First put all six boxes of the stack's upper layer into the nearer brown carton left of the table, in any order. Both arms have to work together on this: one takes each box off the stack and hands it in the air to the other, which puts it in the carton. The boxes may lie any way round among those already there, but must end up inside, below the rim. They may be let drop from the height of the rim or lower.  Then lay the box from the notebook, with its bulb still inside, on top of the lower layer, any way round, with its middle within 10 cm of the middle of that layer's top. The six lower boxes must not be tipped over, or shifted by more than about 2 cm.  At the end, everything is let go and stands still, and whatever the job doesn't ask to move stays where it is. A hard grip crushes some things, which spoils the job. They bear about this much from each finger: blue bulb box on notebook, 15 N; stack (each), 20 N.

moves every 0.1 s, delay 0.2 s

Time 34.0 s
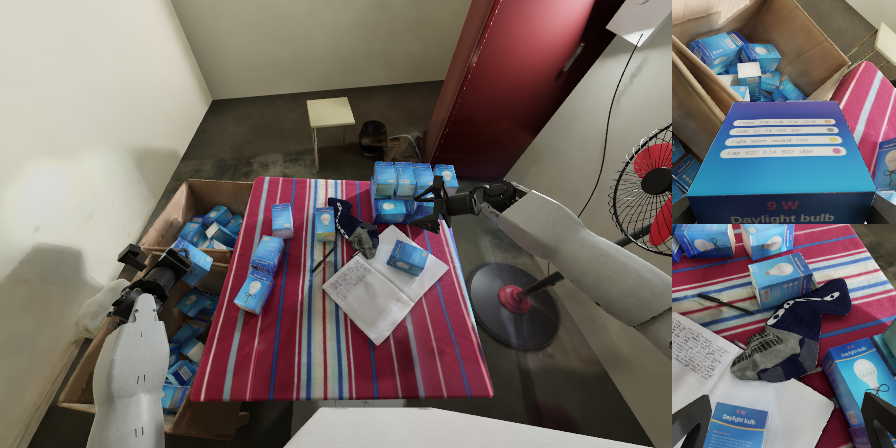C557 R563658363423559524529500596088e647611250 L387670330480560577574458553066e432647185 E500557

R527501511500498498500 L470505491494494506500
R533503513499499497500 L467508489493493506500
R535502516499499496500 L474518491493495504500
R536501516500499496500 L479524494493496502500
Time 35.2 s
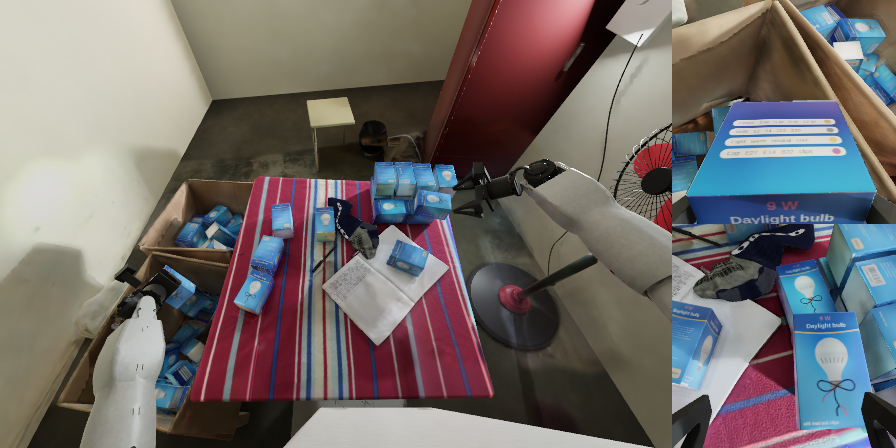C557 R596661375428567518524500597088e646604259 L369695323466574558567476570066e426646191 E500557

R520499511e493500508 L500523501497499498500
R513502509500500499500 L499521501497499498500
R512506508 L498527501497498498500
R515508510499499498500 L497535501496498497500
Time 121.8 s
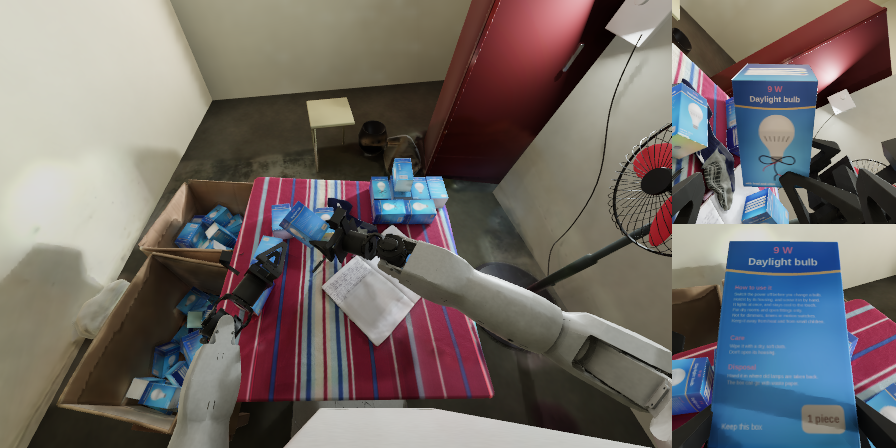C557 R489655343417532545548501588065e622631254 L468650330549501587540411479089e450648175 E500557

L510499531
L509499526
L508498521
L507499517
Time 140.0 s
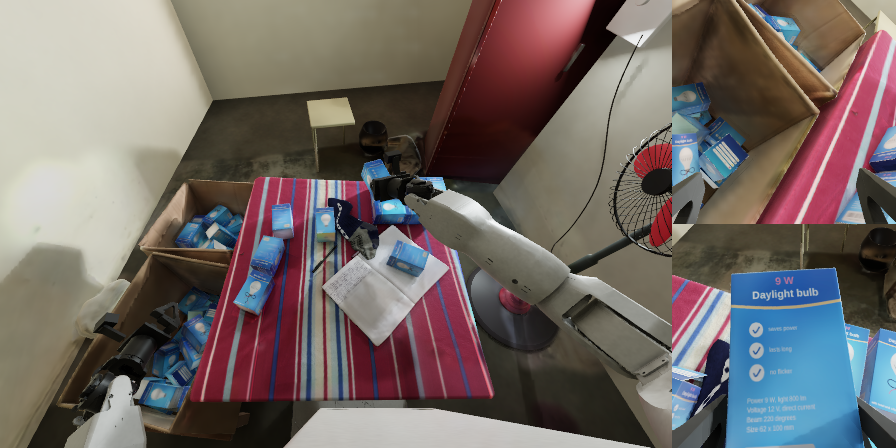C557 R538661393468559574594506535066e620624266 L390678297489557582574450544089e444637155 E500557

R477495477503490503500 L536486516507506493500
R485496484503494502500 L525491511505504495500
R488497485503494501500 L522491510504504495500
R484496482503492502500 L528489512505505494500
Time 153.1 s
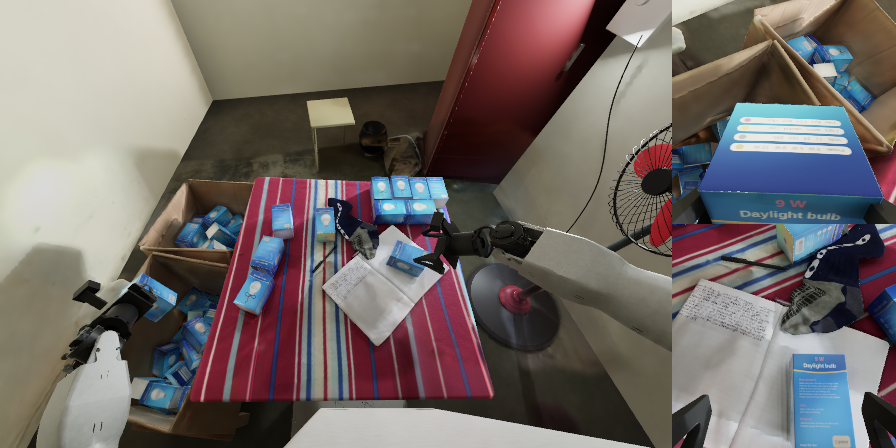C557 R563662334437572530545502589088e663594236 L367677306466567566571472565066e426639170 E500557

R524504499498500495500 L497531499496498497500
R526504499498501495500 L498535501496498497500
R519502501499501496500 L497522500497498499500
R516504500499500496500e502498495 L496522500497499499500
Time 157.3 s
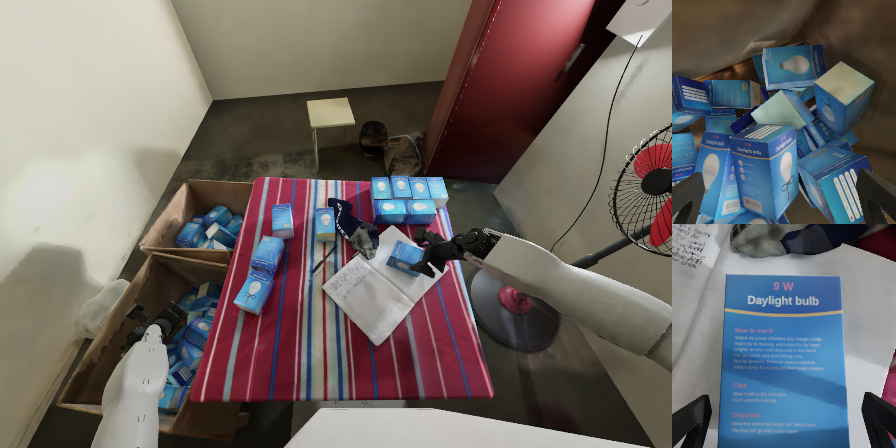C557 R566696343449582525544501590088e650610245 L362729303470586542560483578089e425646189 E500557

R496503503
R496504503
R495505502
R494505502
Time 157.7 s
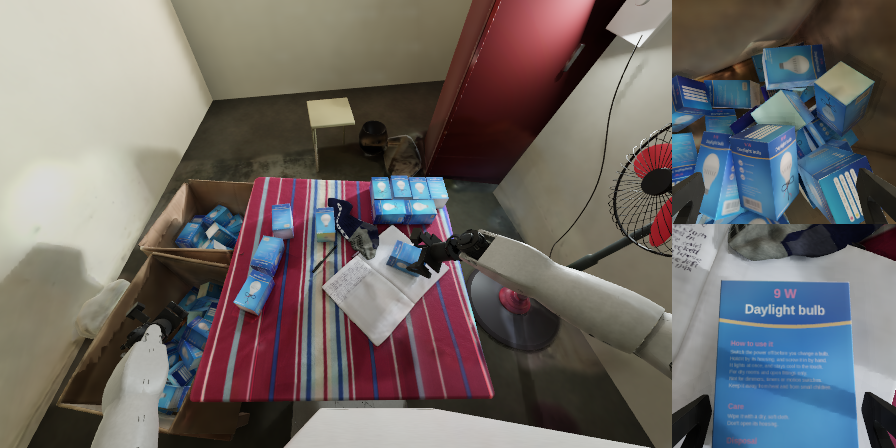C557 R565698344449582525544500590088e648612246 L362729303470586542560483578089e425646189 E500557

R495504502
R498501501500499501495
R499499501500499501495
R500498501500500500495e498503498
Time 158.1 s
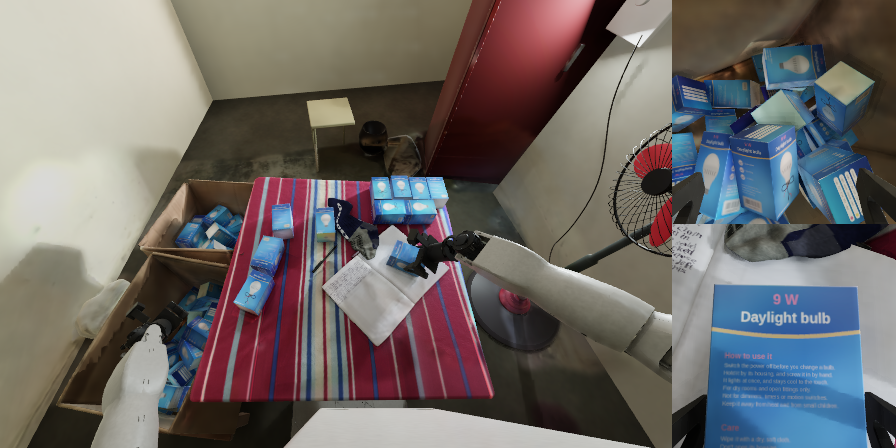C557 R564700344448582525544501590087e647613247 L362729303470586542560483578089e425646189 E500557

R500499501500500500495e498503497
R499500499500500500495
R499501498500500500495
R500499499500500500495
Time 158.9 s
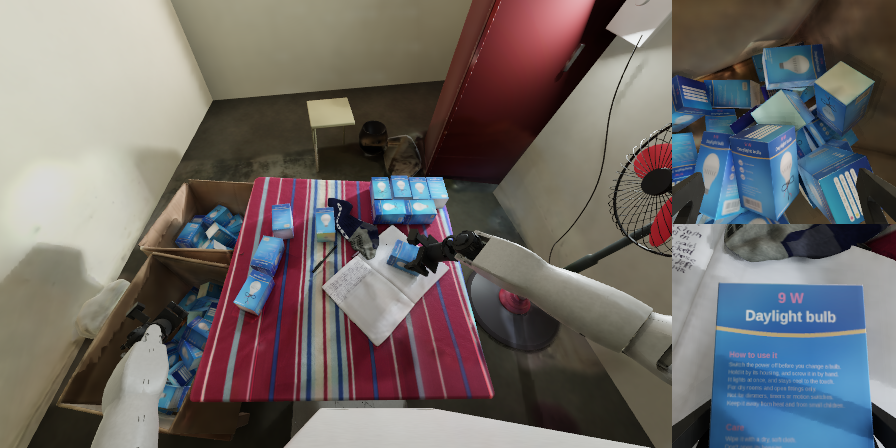C557 R564700345449582525544500590071e646614246 L362729303470586542560483578089e425646189 E500557

hold
hold
hold
hold
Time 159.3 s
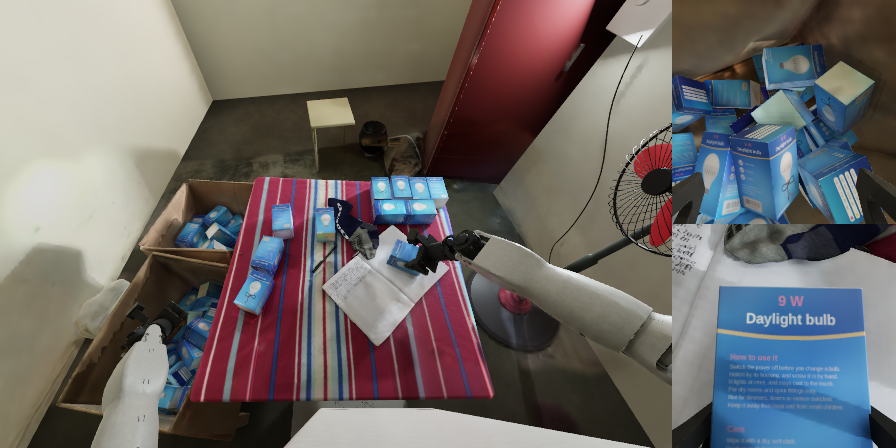C557 R564700345448582525544500590067e646614246 L362729303470586542560483578089e425646189 E500557

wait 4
R500496500500500500495 L500491500502501501500
R500492500500500500495 L501484501504502502500
R499481501500500500495 L502465502507503504500
R500472503500500501508 L502454498508503505500
R501460505 L502445497510503507500
R503451509 L504442499512504507500
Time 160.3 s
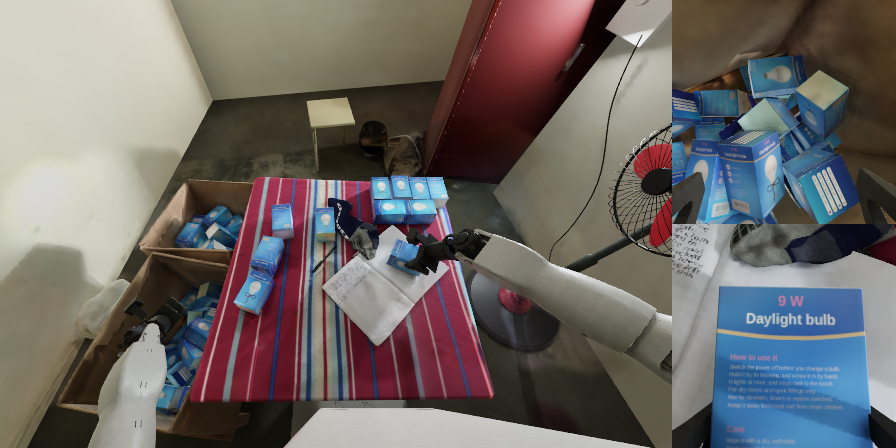C557 R563695343449583523543501590067e648612246 L364717306469581550564479574089e425644184 E500557

R503452518 L506444500511504507500
R505459526 L505449497510504506500e508492476
R506475534 L504465498507503504500e508495484
R504487538 L503480498504501502500
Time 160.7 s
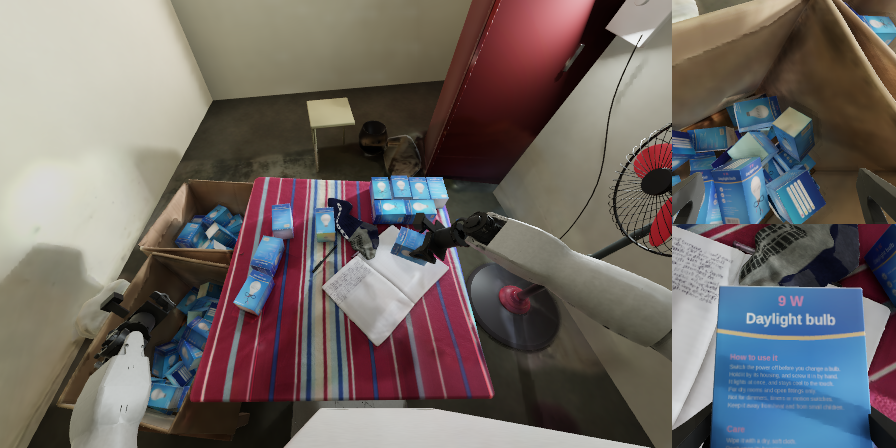C557 R565679349449582524543501590067e650607249 L365694307465568564570474566089e425641174 E500557

R503493537 L501489498502500502500
R501494536 L500493498
R501495537e481506521 L500497498
R502496540e479506523 L499499498
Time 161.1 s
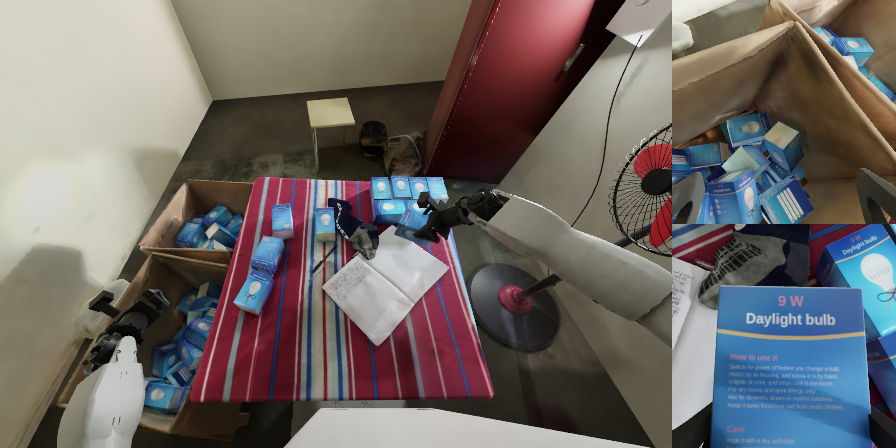C557 R568676362448582524544502590067e646607256 L366688307464565567572473564089e427640170 E500557

R501496540 L499499499
R502495540
R502494541 L499499499
R502494541 L499499499
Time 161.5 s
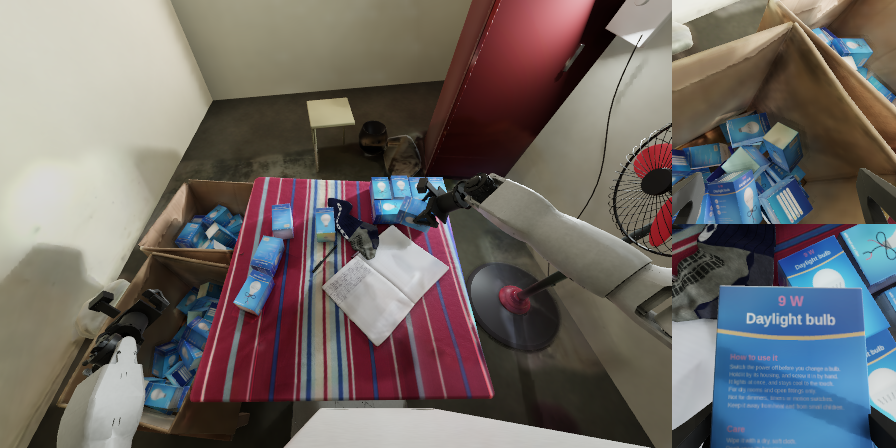C557 R571677377449582524544502590067e639608265 L366688306464565567572473564089e427640170 E500557

R501494540
R501494540
R501497538
R500500534
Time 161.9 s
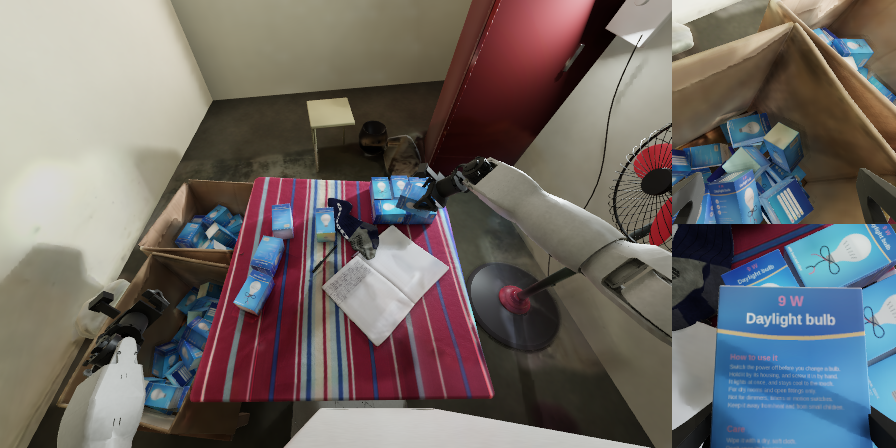C557 R574676391449582524544501590067e630607276 L366689306464565567572473564089e427640170 E500557

R499501528
R497504520
R497507513
R498508509
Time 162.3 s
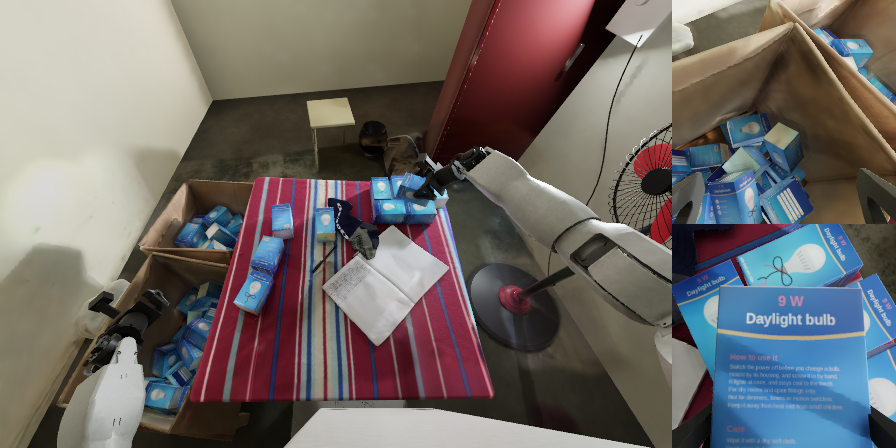C557 R575678402448582525544501590067e621606284 L366689306464565567572473564089e427640170 E500557

R498506506
R498504505
R498503504
R497503504
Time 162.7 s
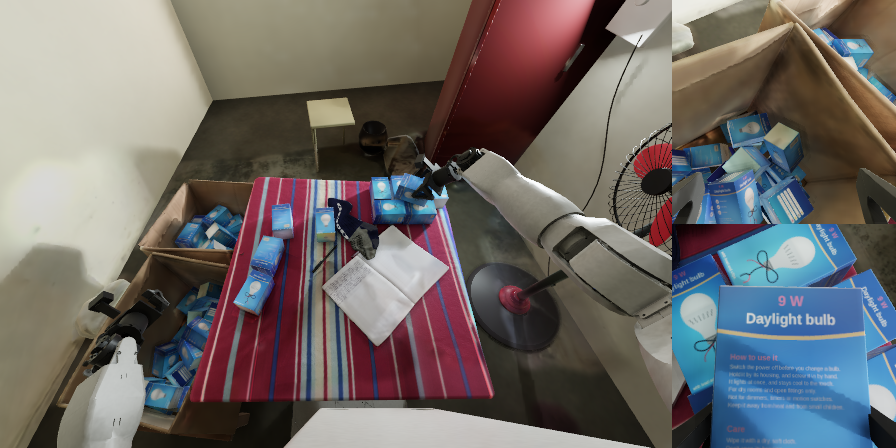C557 R575682404449582524544501590067e615606287 L366689306464565567572473564089e427640170 E500557

R498503504
R497502503
R497501502
R497499501
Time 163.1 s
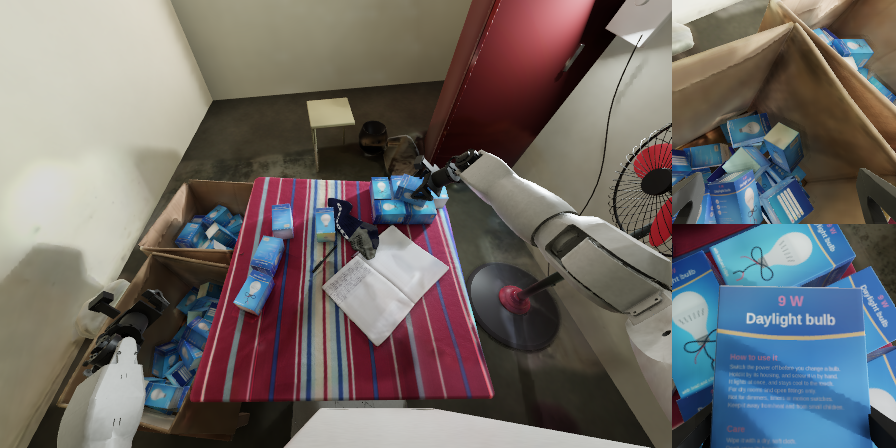C557 R576685405448582524544501590067e613607288 L366689306464565567572473564089e427640170 E500557

R498498501
R499497501
R499497501
R499497501
R499498501
R499498501
R499497501
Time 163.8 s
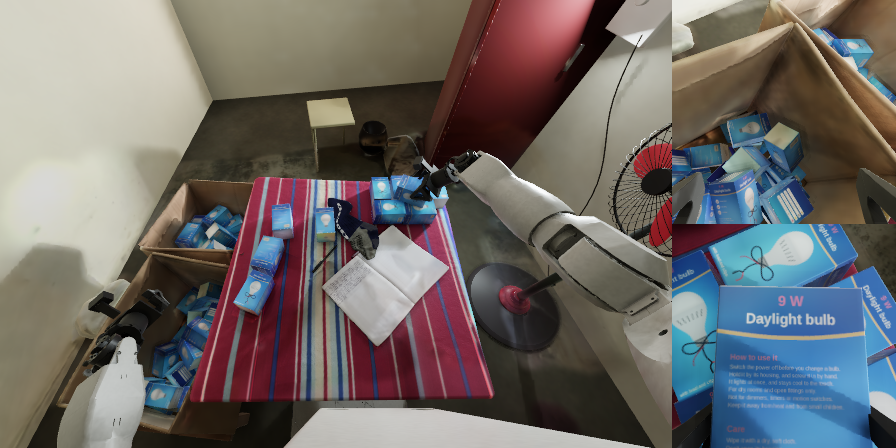C557 R575685405448582524544501590067e612607289 L366689306464565567572473564089e427640170 E500557

R499498501
hold
hold
hold
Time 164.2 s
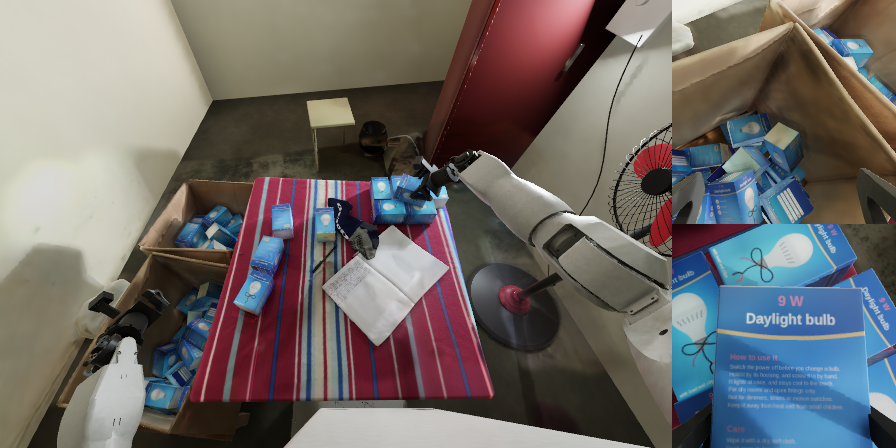C557 R575684405448582525544501590067e612607289 L366689306464565567572473564089e427640170 E500557

hold
R500499500500500500521
R500499500500500500521
R500499500500500500513
hold
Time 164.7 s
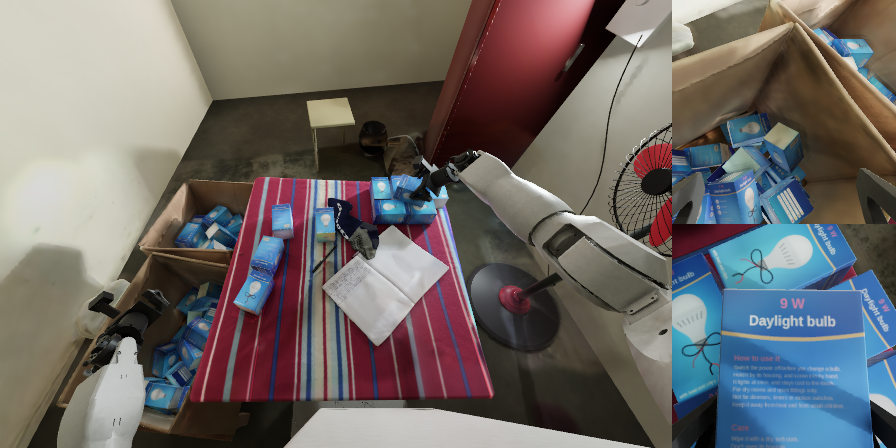C557 R575684405448582525544501590085e612607289 L366689306464565567572473564089e427640170 E500557

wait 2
R501495499
R502491499
R505481497
R511474497
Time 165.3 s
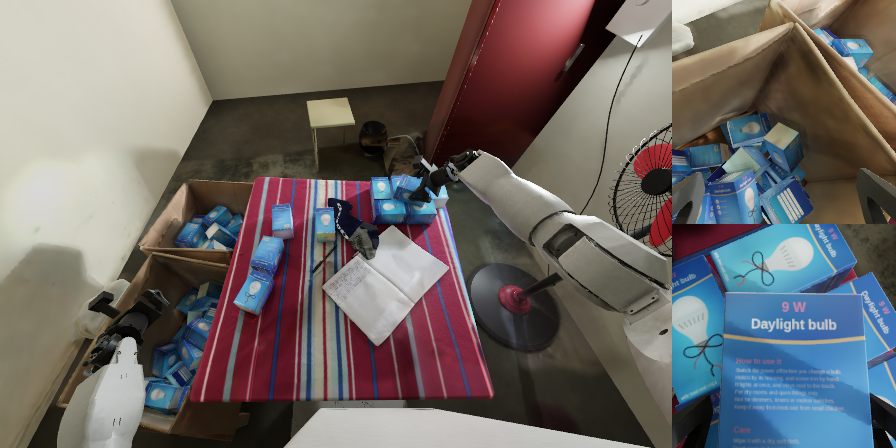C557 R574683405448582524543501590086e614606288 L366689306464565567572473564089e427640170 E500557

R515463496
R517456496
R517452496
R517452497
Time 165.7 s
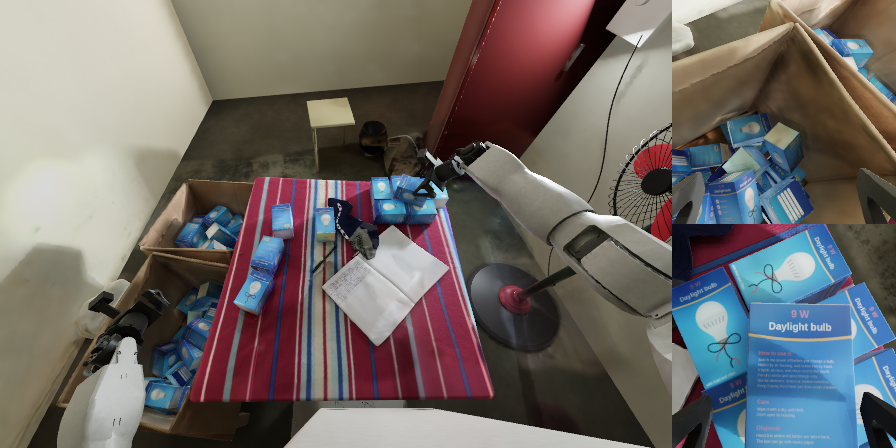C557 R577672403448582523543501590086e622603286 L366689306464565567572473564089e427640170 E500557

R513464497
R509476498
R505489499
R501498498
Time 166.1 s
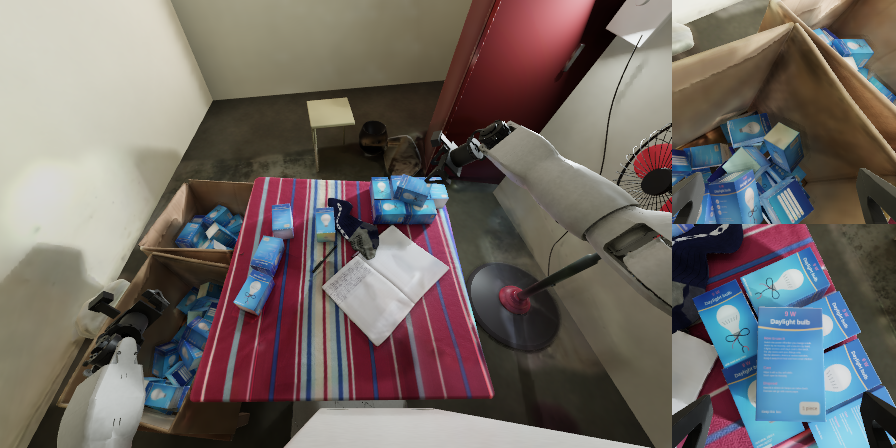C557 R582655403448582525544500590086e630598283 L366689306464565567572473564089e427640170 E500557

R499501498
hold
hold
hold
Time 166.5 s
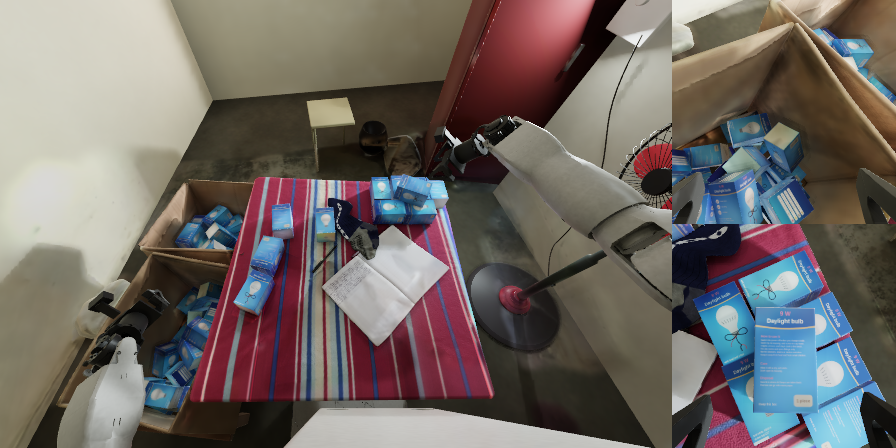C557 R582655403448582525544500590086e631597283 L366689306464565567572473564089e427640170 E500557

hold
hold
hold
hold
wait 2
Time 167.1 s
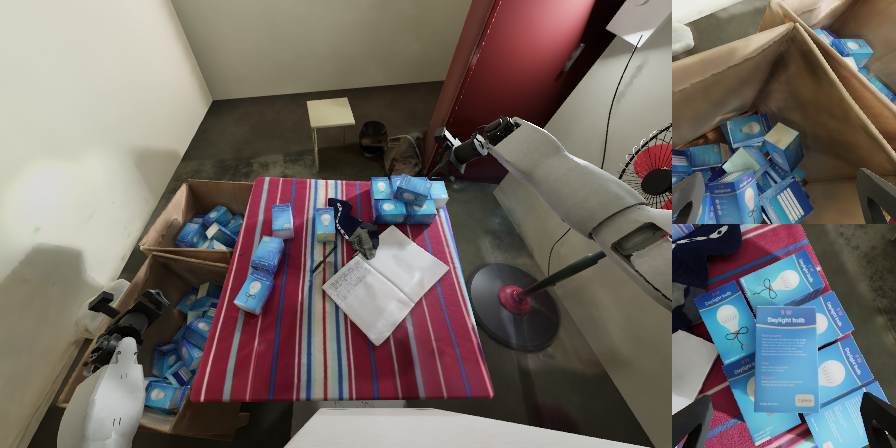C557 R582655402448582525544500590086e631597283 L366689306464565567572473564089e427640170 E500557

hold
hold
hold
hold
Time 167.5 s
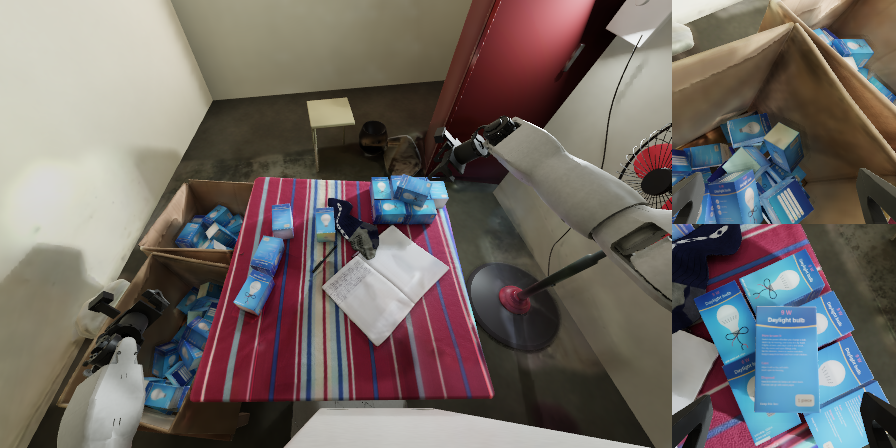C557 R582655402448582525544500590086e631597283 L366689306464565567572473564089e427640170 E500557

hold
hold
hold
hold
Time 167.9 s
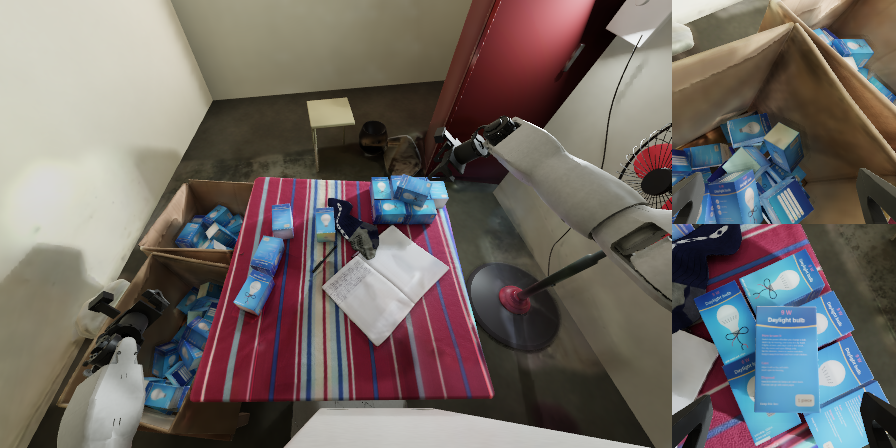C557 R582655402448582525544500590086e631597283 L366689306464565567572473564089e427640170 E500557

hold
hold
hold
hold
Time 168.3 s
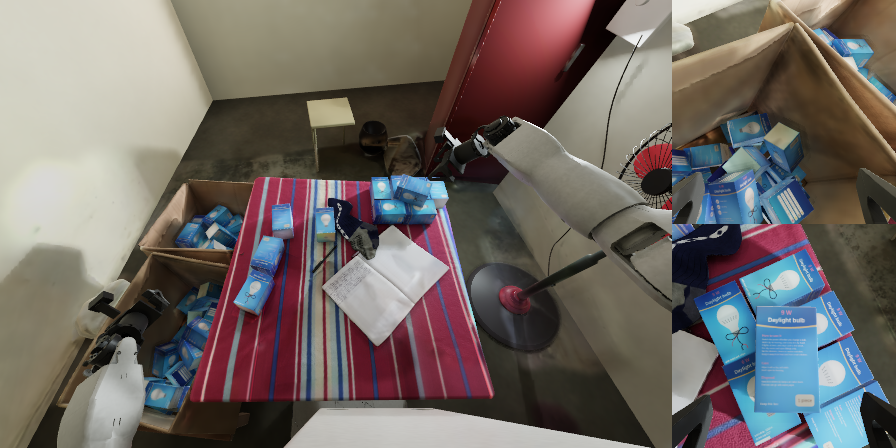C557 R582655402448582525544500590086e631597283 L366689306464565567572473564089e427640170 E500557

done
